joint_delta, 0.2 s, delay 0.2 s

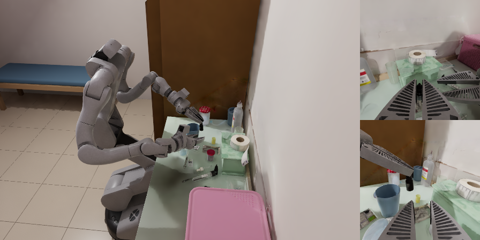R joints -89 -37 1 -124 17 -22 43, 477 -64 155, 53 76 -37, 84 -53 10, 39. L joints 88 9 17 -157 -5 74 -4, 477 21 214, 79 -40 -46, -44 -90 4, 13. Camera 490 -1305 1122, -8 82 -56, 99 10 0

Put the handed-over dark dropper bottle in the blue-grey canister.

R448502546483512517502501 L585486411443479510466487
